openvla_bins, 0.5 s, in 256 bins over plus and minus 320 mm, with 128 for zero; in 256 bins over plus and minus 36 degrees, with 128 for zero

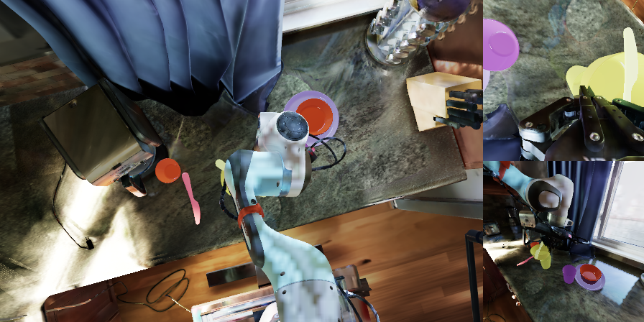R 42 8 1141, -19 23 95, -69 66 -30, 2. Camera 1300, 0 -7 -100

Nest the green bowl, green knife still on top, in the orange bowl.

128 128 128 129 127 128 0
